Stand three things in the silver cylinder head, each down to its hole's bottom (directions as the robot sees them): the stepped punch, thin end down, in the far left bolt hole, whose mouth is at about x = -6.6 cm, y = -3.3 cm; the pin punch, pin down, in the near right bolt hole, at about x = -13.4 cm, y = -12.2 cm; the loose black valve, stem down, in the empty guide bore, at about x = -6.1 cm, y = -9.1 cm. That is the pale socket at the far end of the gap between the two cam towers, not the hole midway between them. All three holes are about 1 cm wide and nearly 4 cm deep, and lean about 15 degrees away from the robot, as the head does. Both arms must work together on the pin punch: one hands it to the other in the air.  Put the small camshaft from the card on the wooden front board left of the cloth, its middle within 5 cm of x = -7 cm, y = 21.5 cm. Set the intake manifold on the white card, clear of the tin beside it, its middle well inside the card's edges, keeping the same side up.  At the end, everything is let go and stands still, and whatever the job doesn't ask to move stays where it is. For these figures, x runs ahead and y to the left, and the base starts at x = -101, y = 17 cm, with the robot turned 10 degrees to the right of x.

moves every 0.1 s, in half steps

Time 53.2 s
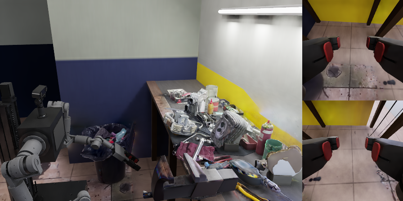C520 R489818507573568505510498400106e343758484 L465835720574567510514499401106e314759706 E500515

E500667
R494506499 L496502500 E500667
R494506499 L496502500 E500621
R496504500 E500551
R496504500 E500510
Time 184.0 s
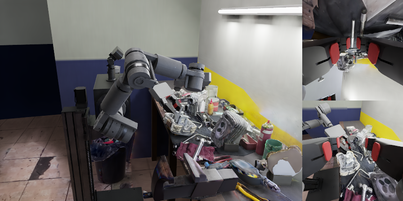C520 R551607588508547588600499492106e483541460 L548675634557567453564500577033e455624745 E500545

L502506498
L500504498
L500504498500500498507
L500508500500500500513
L500508500e500518498
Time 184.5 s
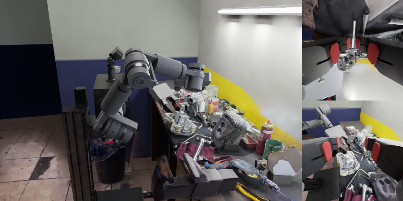C520 R551607588508547588600499492106e483541460 L549676633557567452564500577024e455625744 E500545

L500504498e501520496
L500506500500500500511
L500506500
hold
L500504500
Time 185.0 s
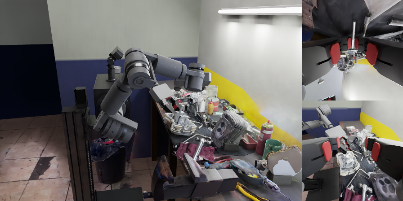C520 R551607588508547588600499492106e483541460 L549677633557567452564501577028e455627744 E500545

L500506500500500500505
L500504500e501516496
L500504500e503518496
L500506500
L500504500
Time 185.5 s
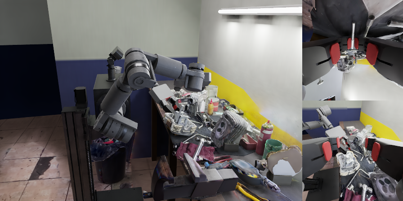C520 R551607588508547588600499492106e483541460 L549678633557567452564500577026e455630744 E500545

L500506502500500500507
L500504500
L500506498
L500506500e505516495
L498506502e505516495
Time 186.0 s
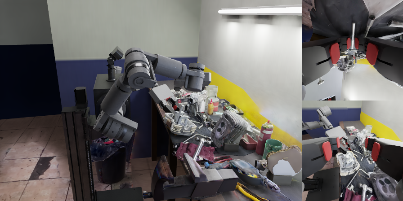C520 R551607588508547588600499492106e483541460 L549678633558566452564500577028e455631743 E500545

L498506500
L500506502
L500506502
L500500500
hold
L500504500
